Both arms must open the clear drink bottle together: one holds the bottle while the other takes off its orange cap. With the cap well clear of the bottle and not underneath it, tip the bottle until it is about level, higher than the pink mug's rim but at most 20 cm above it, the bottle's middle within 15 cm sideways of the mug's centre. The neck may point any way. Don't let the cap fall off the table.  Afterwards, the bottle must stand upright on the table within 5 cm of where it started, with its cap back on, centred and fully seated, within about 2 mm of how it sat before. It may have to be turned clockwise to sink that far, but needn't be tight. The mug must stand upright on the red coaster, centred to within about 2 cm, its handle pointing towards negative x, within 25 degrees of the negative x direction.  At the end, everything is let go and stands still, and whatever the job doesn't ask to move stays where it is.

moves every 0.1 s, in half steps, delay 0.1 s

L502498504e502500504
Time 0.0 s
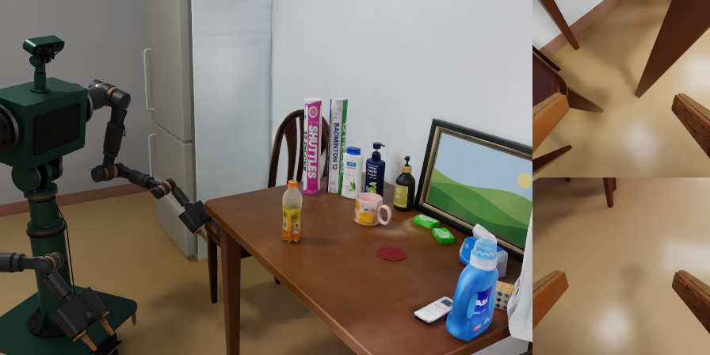C520 R379760609564572473460501408072e260713652 L441771809562574474461500408071e327714863 E500527

R503498503 L503502518506502498500e501498513
R503498503 L514500533510506492500e504496526
L522494549513508488500e510494541
L530488563518510486500e516490554
L536482572521512483500e520484563
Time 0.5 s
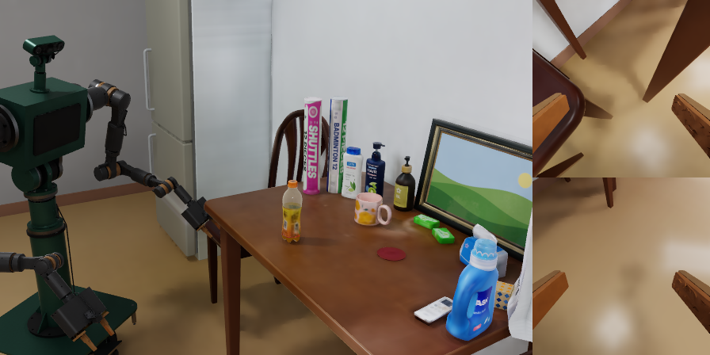C520 R379760609564572473460501408072e260713652 L446767815567570475457509410071e330713870 E500527

L543472578524514479500e524478574
L548464584528518478500e530472583
L552454585531524476500e532462588
L552442580532526474500e538454592
L554432573534530473500e544442597
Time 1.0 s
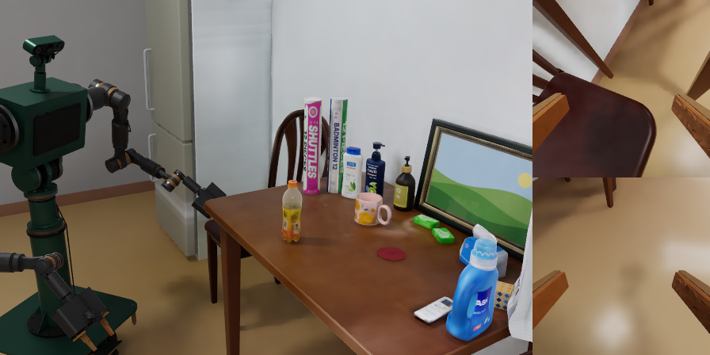C520 R379760609564572473460501408072e260713652 L460756835577559478448540425071e338705891 E500527

L553426565539534473500e550430596
L552416552541536472500e553420593
L546412537541542472500e557408587
L540410523543546474500e561396581
L532414510544548475500e566386570
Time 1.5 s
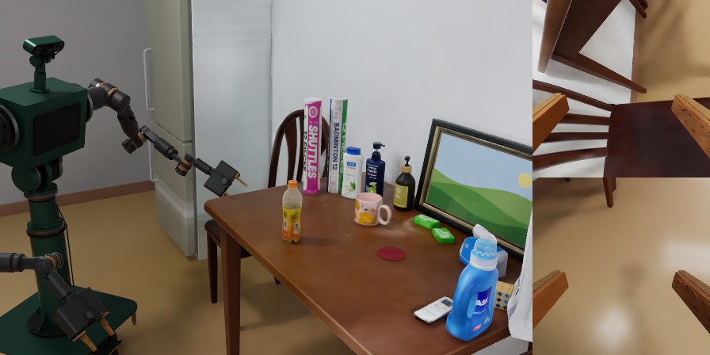C520 R379760609564572473460501408072e260713652 L473732847582546467444575466071e352684915 E500527

L523416493545552477500e569376558
L512424482548552480500e572370544
L499434472549556482500e572364529
L490444465548558485500e572362512
L480458463551558488500e571360494
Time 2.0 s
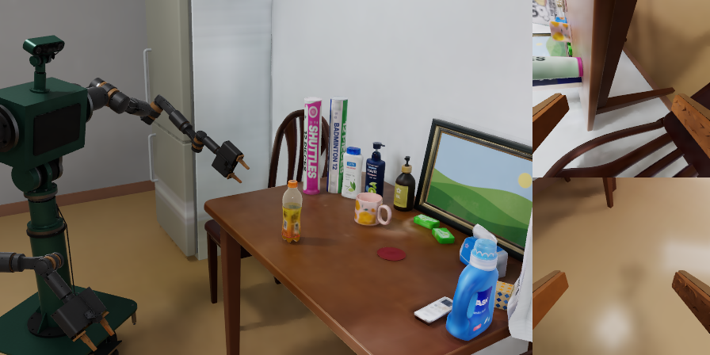C520 R379760609564572473460501408072e260713652 L475711841568550446459587528071e371649927 E500527

L471468462552558489500e571360479
L464476465552558494500e566362462
L455490469553558498500e565368447
L454494478551556498500e559376433
L450500484552554500500e554384421
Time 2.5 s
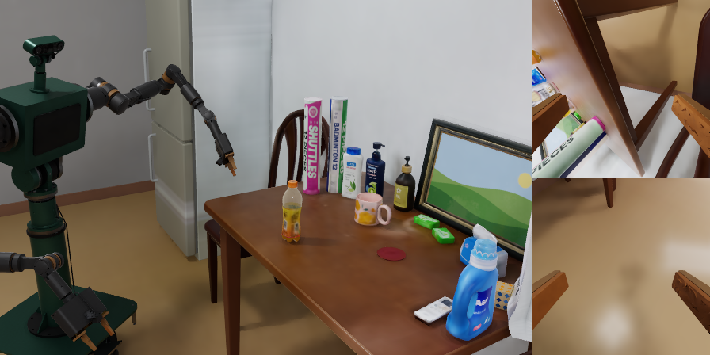C520 R379760609564572473460501408072e260713652 L465704831539574445496561579071e389613919 E500527

L451504492550552501500e548394411
L452506500549550504500e540406403
L454504510549546504500e534416399
L457504516549544504500e527426398
L464498517547542504500e522438396
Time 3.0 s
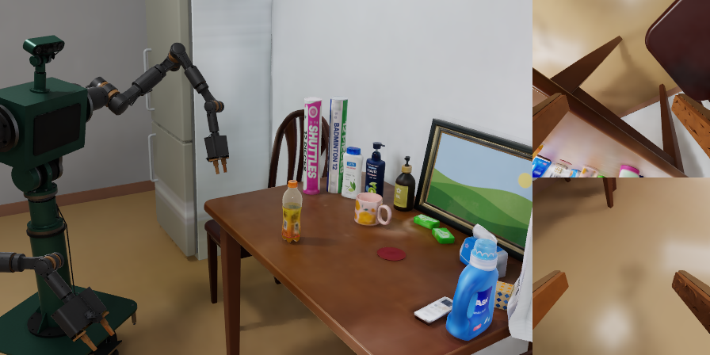C520 R379760609564572473460501408072e260713652 L450705831515595474536520591071e400586894 E500527

L469496519544538506500e517450398
L473496520541534505500e510458403
L480494519536530505500e507468411
L483492518532526504500e503474419
L486490514529522503500e499480429
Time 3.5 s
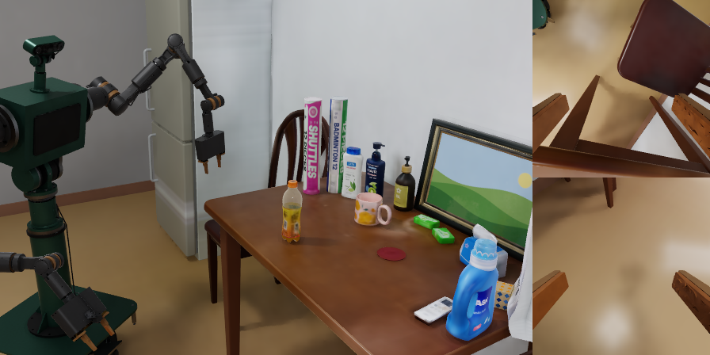C520 R379760609564572473460501408072e260713652 L442704838506599509563489577071e403574869 E500527

L492490512525518503500e500486442
L495492509518516501500e499490455
L496496506512512502500e498494468
L499498503507506501500e499498481
Le500500494
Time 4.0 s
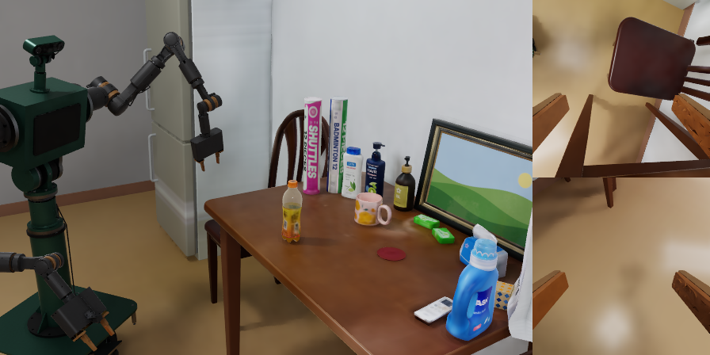C520 R379760609564572473460501408072e260713652 L439701841506596527574478564071e403570856 E500527

hold
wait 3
R496494510501498497500 L495496493
R493488520501494497500 L488490487498502501500
R483476544501488493500e453494470 L473478476496504502500
R478462561502484488500e432488461 L462468466496506502500
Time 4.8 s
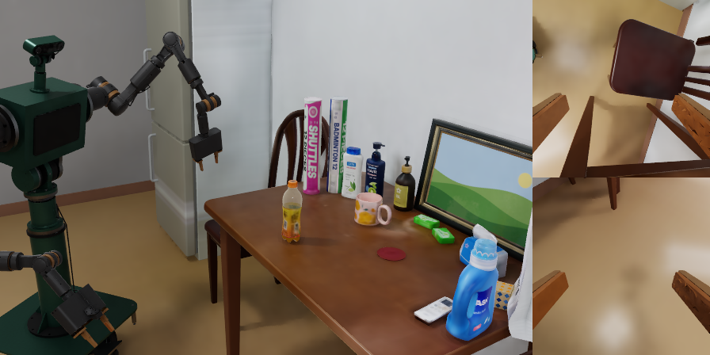C520 R379757613567571476464502407072e256712652 L437700839506596527575478563071e402568855 E500527

R464452582502476488500 L450456451496510502500
R459440601502472484500 L437448441494512500500
R456436609503470481500e411476467 L433444437492512501500
R455434611506470483500e418466452 L430440436493512503500
R451436608502470484500 L430440436494512502500
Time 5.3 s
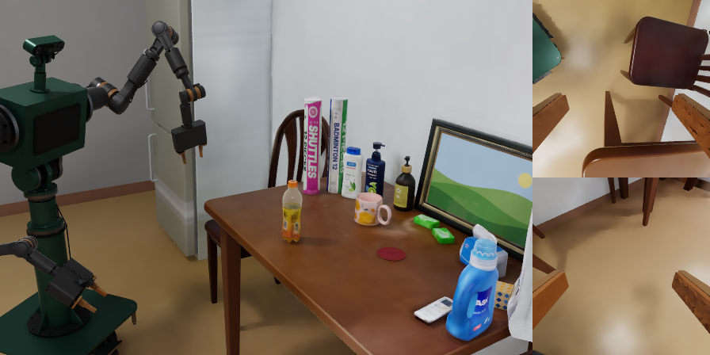C520 R370742639580560496488509401072e236708644 L420687825506598521581483556071e392558854 E500527

R455436611503470481500 L430442436494512502500
R456436613505470481500e447466461 L430442434493512503500
R454436610504470483500e458462450 L432442433493510503500
R452438610502468484500 L430442436494512500500
R455434611503468481500 L430442436494512500500
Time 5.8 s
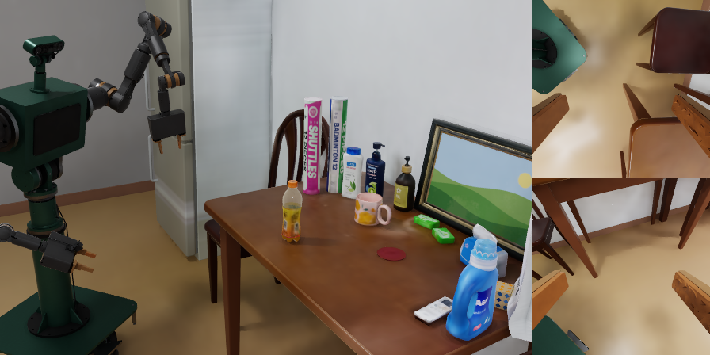C520 R358723670587544522519512403072e221700635 L400671806504599514587489548071e380549852 E500527

R455434611504470483500 L430442434493512503500
R455434611504470483500e499482466 L430442434493512503500
R456432613505470481500e512484461 L430442436493512503500
R455436611503468481500 L430442436494514500500
R456436609504470483500 L430444436494512500500
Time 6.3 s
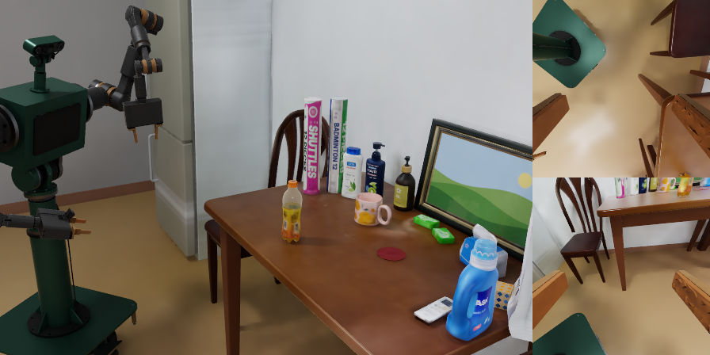C520 R346705701582528549549509413072e219695629 L380655789502600507592495539071e369544849 E500527

R458434608504470483500 L431446437493512503500
R462442598504474483500e551512483 L441452446494510502500
R467448583503478486500 L450458451496508500500
R473462565502482488500 L461468462496508502500
R480468551503486490500 L469476472496506502500
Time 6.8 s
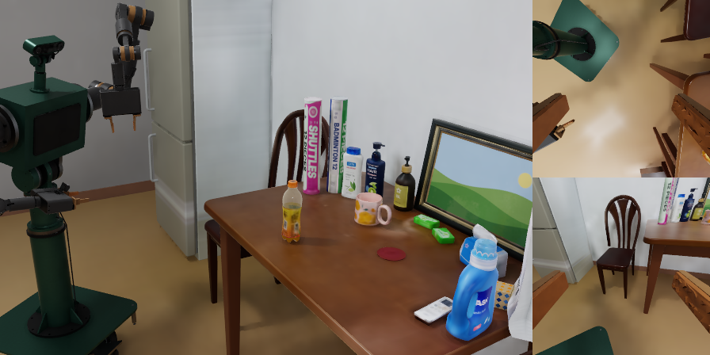C520 R335689727571514569569503428072e229698625 L364642774501600502595499531071e360541844 E500527

R488480535500490496500e541506490 L479484480
R493486520501494497500e533502486 L488490487
R497492510 L496496495
hold
hold
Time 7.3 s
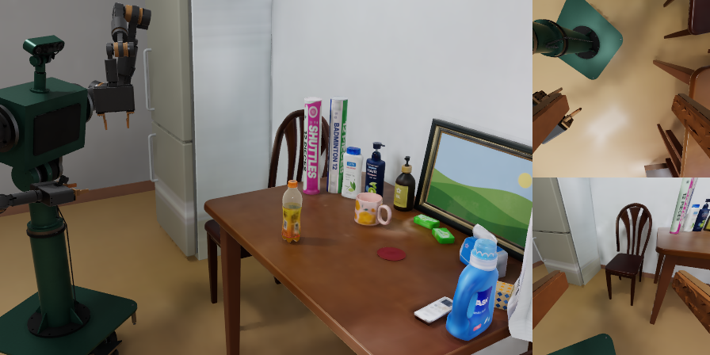C520 R333685734567511574574501433072e236699624 L360639770500600501596499529071e358540842 E500527

hold
B505499501
B510498502
B515497502
B518497502
B519496502
B519496502
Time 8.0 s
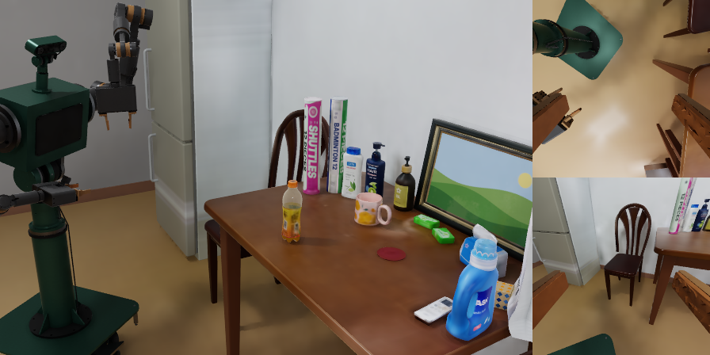C520 R336685733566511574574501433072e239699623 L363639769500600501596499529071e361540841 E500527

B520496502
B520496502
B520496502
B520496502
B519496502
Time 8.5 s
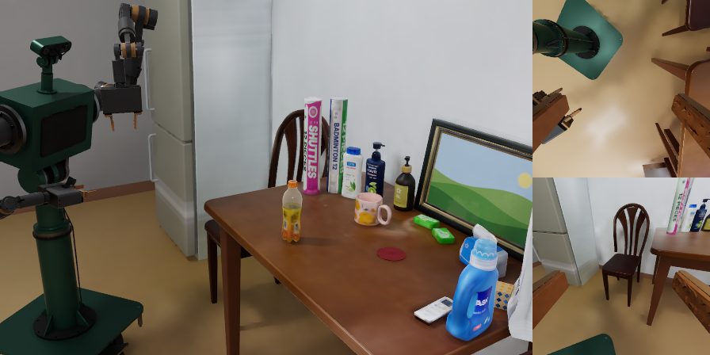C520 R342685730566511574575501433072e245699619 L368639766500600501596499529071e366540838 E500527

B519496502
B519496502
B520496502
B520496502
B520496502
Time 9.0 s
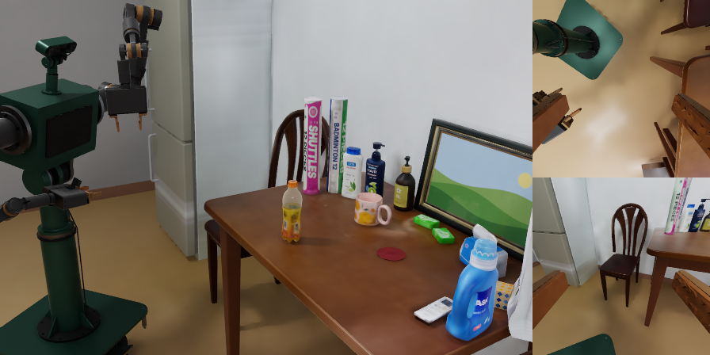C520 R347685727566511575575501434072e251699616 L374639763500600501596499530071e371540835 E500527

B520496503
B520496503
B520496502
B520496502
B519496502
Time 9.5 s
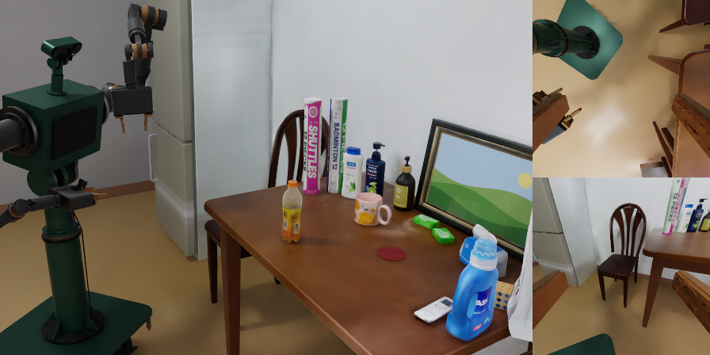C520 R353685724565511575575501434072e258699612 L379639760500600501595499530071e376540832 E500527

B519495502
B519495502
B519496503
B520496503
B520496502
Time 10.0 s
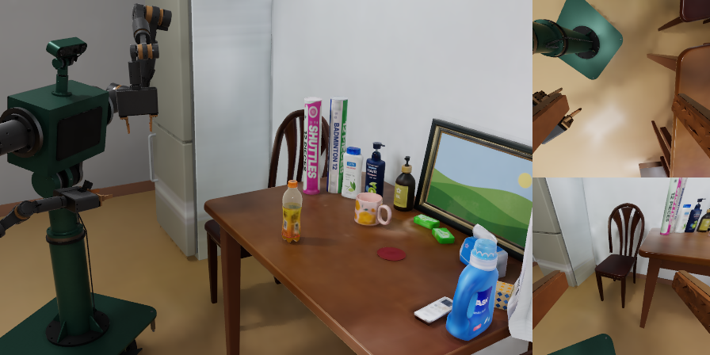C520 R358685721565511575576501435072e264699609 L385639757500600501595499531071e381540829 E500527

B520496502
B520496502
B520496502
B520496502
B520496502
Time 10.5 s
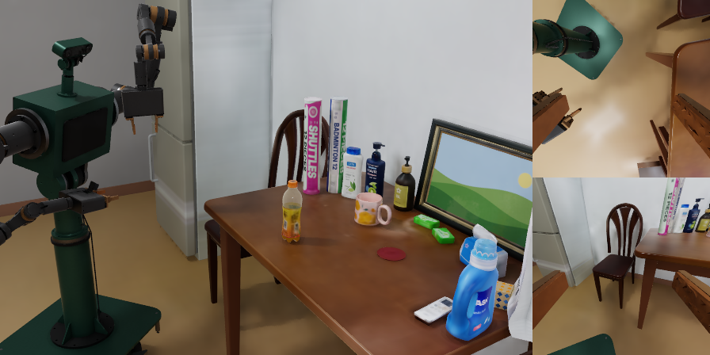C520 R364685718565511576576501435072e270699606 L390639754500600501595499531071e386540827 E500527

B519496503
B519496503
B519496502
B519496502
B520495502
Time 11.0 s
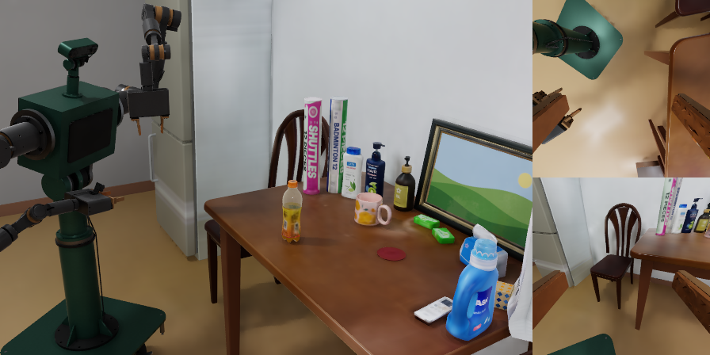C520 R370685715564511576576501435072e277699602 L396639752500600501595499532071e391540824 E500527

B520495502
B520495502
B520496503
B520496503
B520496502
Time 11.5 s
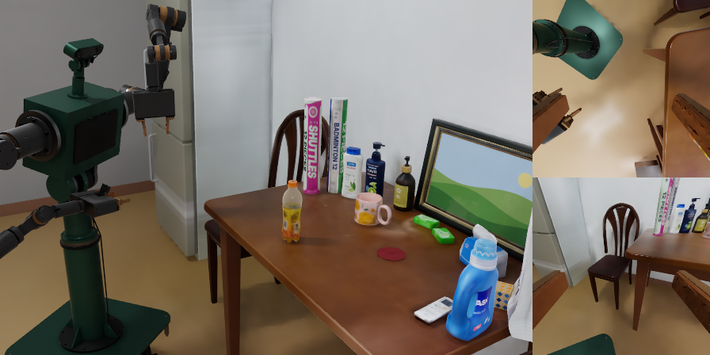C520 R376685712564511576577501436072e283699599 L401639749500600501595499532071e397540821 E500527

B520496502
B519496502
B519496502
B519496502
B520496503
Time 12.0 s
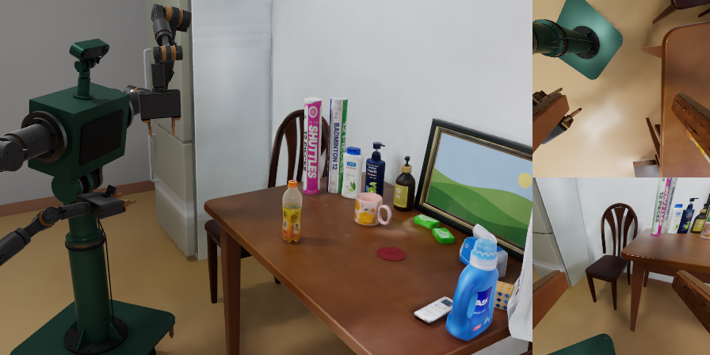C520 R381685709563511577577501436072e289699595 L407639746500600501594499533071e402540818 E500527

B520496503
B520496502
B520496502
B519496502
B519496502
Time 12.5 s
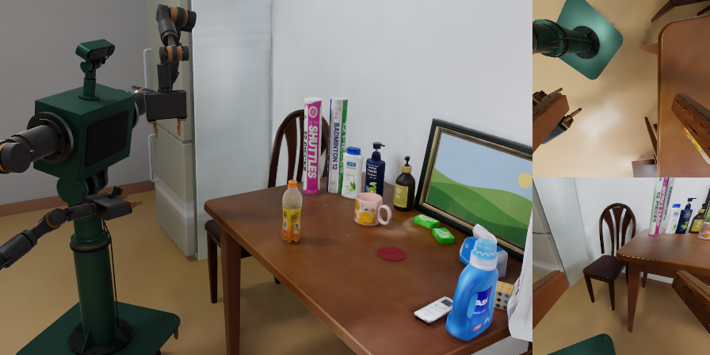C520 R387685706563511577577501437072e296699592 L413639743500600501594499533071e407540816 E500527

B519495503
B520495502
B520495503
B520496502
B520496502
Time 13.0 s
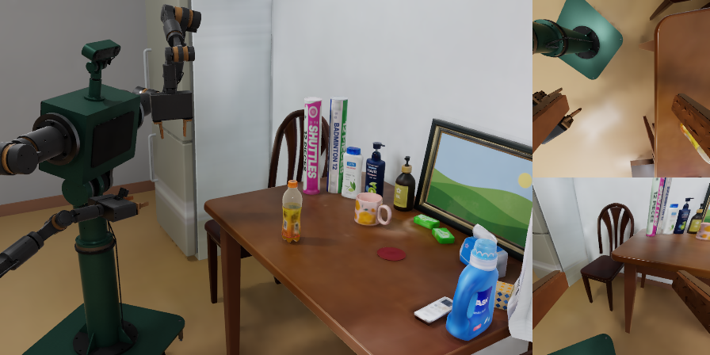C520 R393685703563511577578501437072e302699589 L418639741500600501594499534071e412540813 E500527

B520496502
B520496503
B520496503
B519496502
B519496502
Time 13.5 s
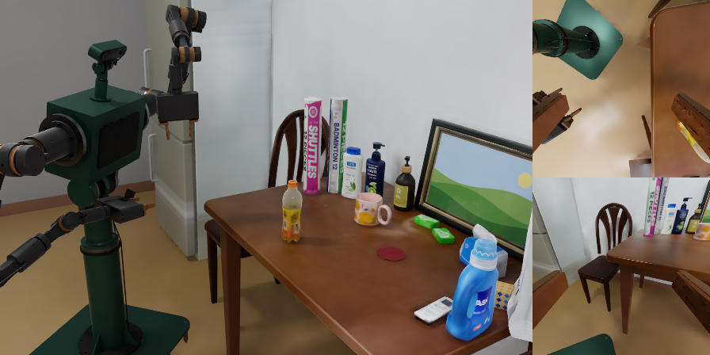C520 R399685701562511578578501437072e309699585 L424639738500600501594499534071e417540810 E500527

B519496502
B519496502
B520496502
B520496502
B520496503
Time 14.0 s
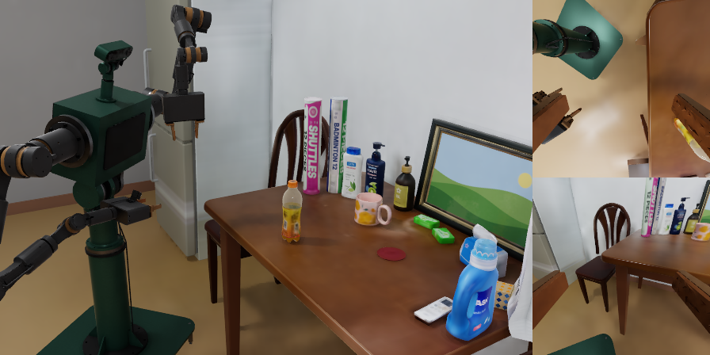C520 R405685698562511578578501438072e315699582 L429639736500600501594499535071e423540808 E500527

B520495503
B519495502
B519495502
B519496502
B520496502
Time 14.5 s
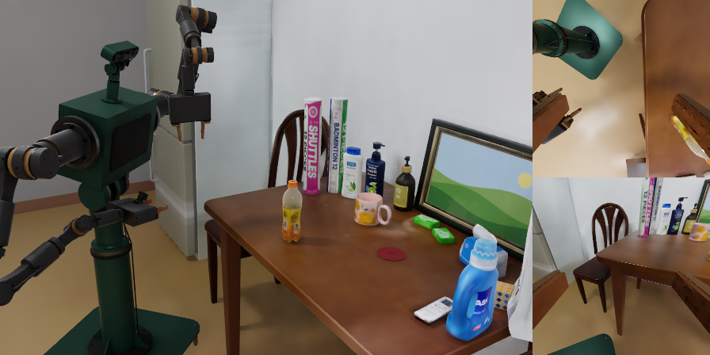C520 R410685695561511578579501438072e321699579 L435639733500600501594499535071e428540805 E500527

B520496503
B520496503
B520496502
B520496502
B519496502
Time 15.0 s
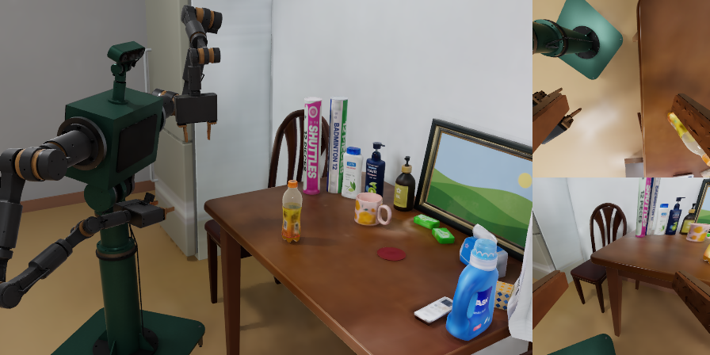C520 R416685692561511579579501439072e328699576 L441639730500600501593499536071e433540802 E500527

B519496502
B519496502
B520496502
B520495503
B520495503
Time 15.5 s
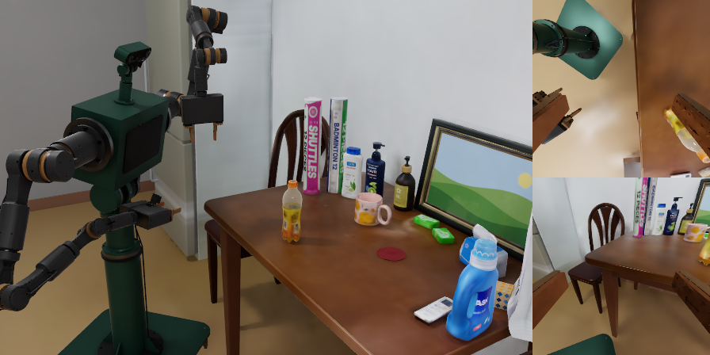C520 R422685690560511579579501439072e334699573 L446639728500600501593499536071e438540800 E500527

B520495503
B519496502
B519496502
B519496502
B520496502
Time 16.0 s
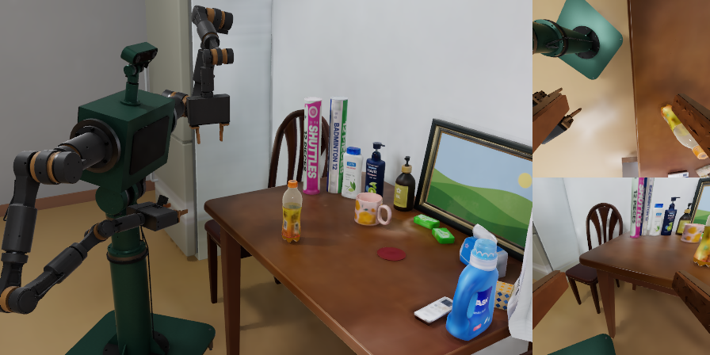C520 R428685687560511579580501440072e341699570 L452639725500600501593499537071e444540797 E500527

B520496502
B520496502
B520496502
B520496503
B519496503
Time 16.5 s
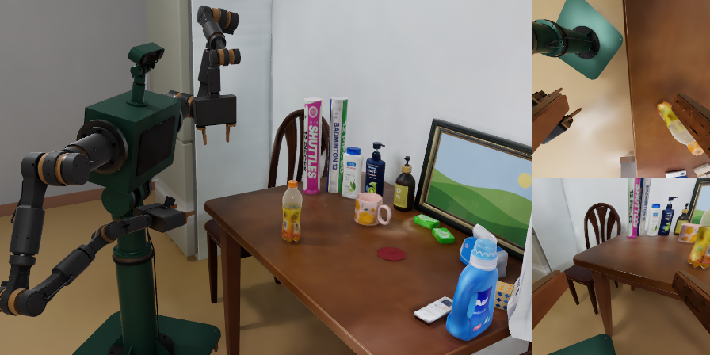C520 R434685685560511580580501440072e347699567 L458639723500600501593499537071e449540795 E500527

B519496502
B519495502
B519495502
B520495502
B520496502
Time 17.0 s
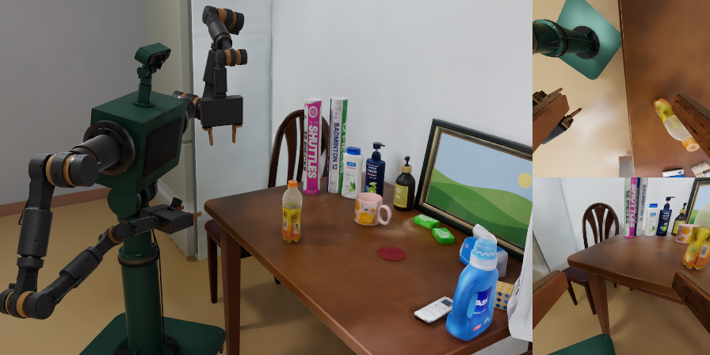C520 R440685682559511580580501440072e354699564 L463639721500600501593499538071e454540792 E500527

B520496502
B520496503
B520496503
B519496502
B519496502
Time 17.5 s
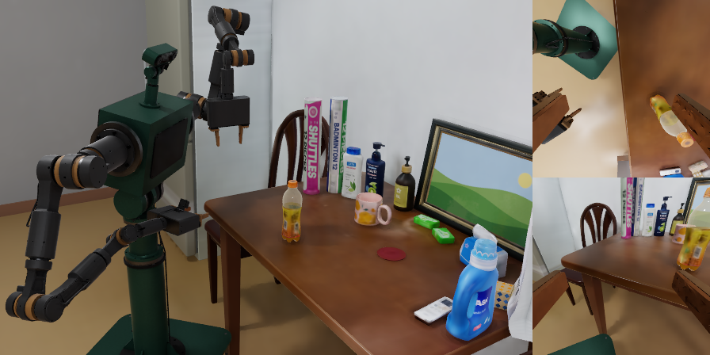C520 R446685680559511580581501441072e360699561 L469639718500600501592499538071e459540790 E500527

B519496502
B519496503
B520495502
B520495502
B520495502
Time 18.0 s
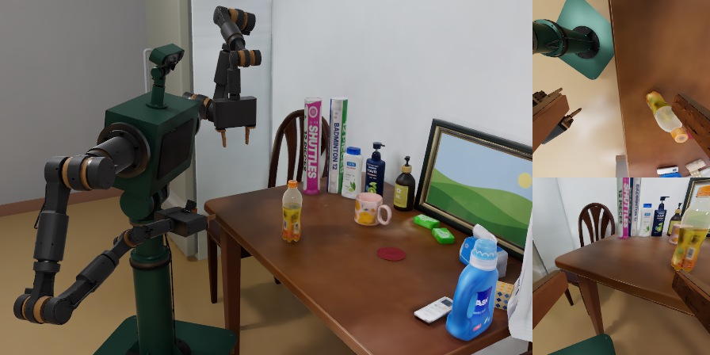C520 R451685677558511581581501441072e367699558 L475639716500600501592499539071e465540788 E500527

B520496502
B520496503
B519496503
B519496502
B519496502
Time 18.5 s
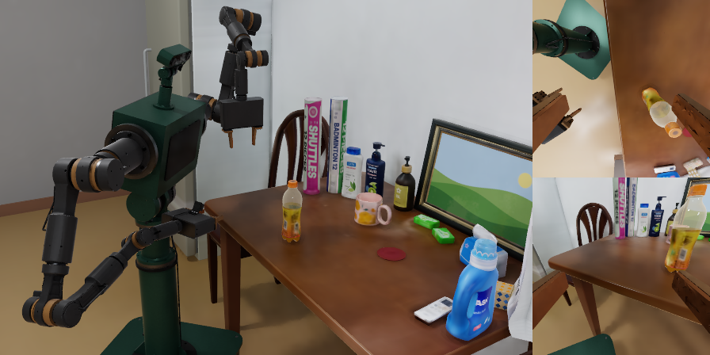C520 R458685675558511581581501442072e374699555 L480639713500600501592499539071e470540785 E500527

B519496502
B520496502
B520496502
B520495502
B520495503
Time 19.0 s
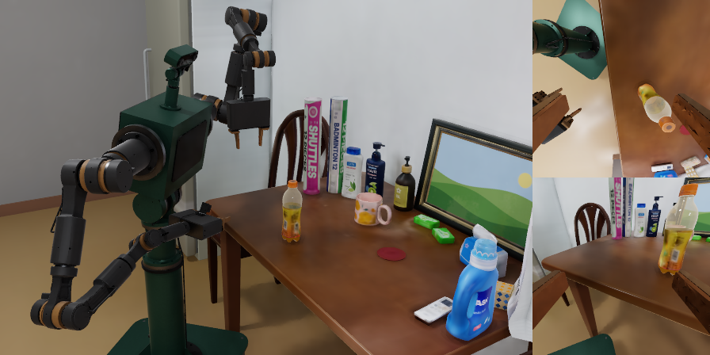C520 R463685672557511581582501442072e380699552 L486639711500600501592499540071e475540783 E500527

B519495503
B519496502
B519496502
B519496502
B520496503
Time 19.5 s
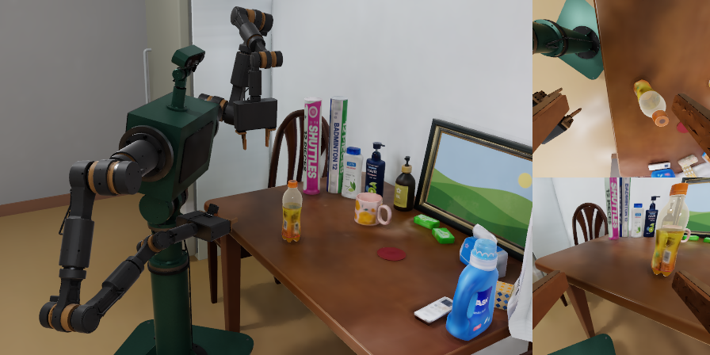C520 R469685670557511581582501443072e387699549 L492639709500600501592499540071e481540780 E500527

B520496503
B520496502
B520496502
B520496502
B519495502
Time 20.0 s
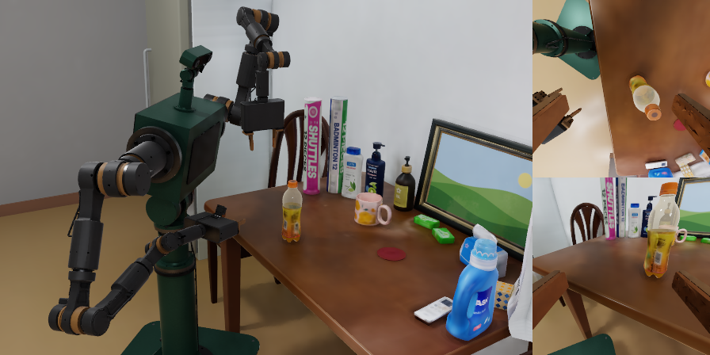C520 R475685668556511582582501443072e393699546 L498639707500600501591499541071e486540778 E500527

B519495502
B519495502
B519496503
B520496503
B520496502
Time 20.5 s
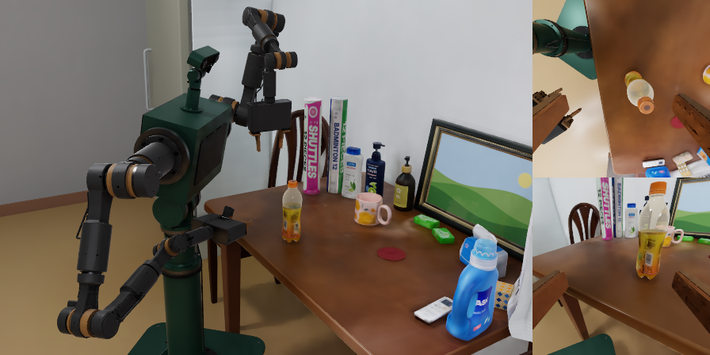C520 R481685665556511582583501444072e400699544 L503639704500600501591499541071e492540776 E500527

B520496502
B520496502
B519496502
B519496502
B519496502
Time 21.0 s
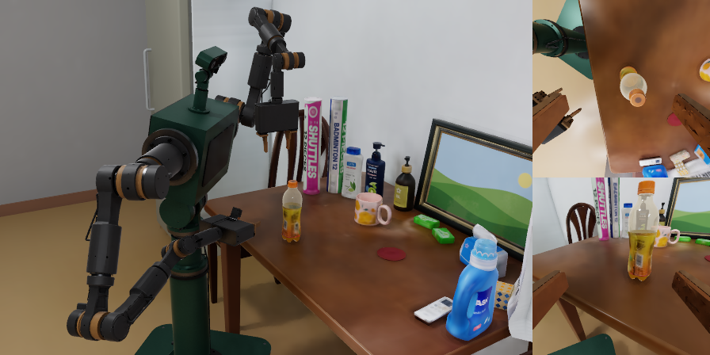C520 R487685663556511582583501444072e407699541 L509639702500600501591499542071e497540774 E500527

B519495503
B520495503
B520495503
B520496502
B520496502
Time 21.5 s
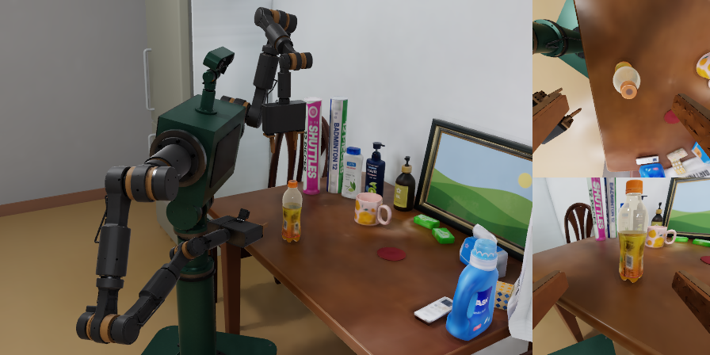C520 R493685661555511583583501444072e413699538 L515639700500600501591499542071e502540771 E500527

B519496502
B519496502
B519496502
B520496502
B515496502
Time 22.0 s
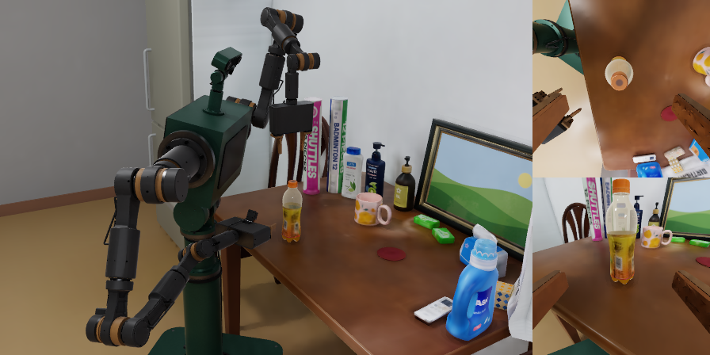C520 R499685658555511583583501445072e420699536 L521639698500600501590499543071e508540769 E500527

B510497501
B505498501
hold
hold
E626616
